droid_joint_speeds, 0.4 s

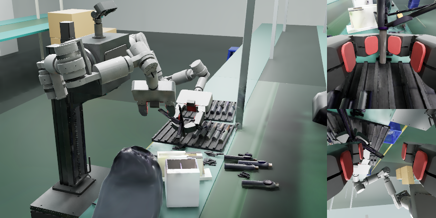R joints 13 52 2 -90 -41 -71 -56, 334 -76 214, -20 72 -67, -96 -26 1, 106. L joints -112 -83 106 -96 -75 85 61, 426 22 90, -1 -92 -40, -100 3 -5, 2. Camera 935 -1681 852, -32 88 -34, 94 34 0

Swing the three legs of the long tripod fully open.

[-0.03, 0.10, 0.06, 0.28, 0.00, -0.16, -0.09, 0.00, 0.00, 0.00, 0.00, 0.00, 0.00, 0.00, 0.00, 1.00]
